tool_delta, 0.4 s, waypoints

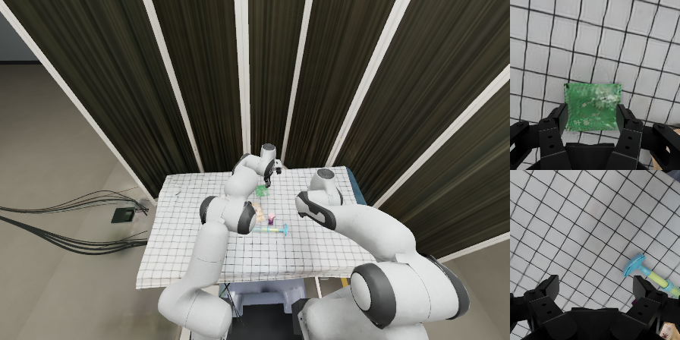R 289 935 487, 0 100 -1, -85 0 -53, 83. L 79 1045 761, 1 100 0, 17 0 -98, 54. Camera 1141, 0 77 64, 100 0 0

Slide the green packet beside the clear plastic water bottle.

R500500500500500500499 L538498532500500500500
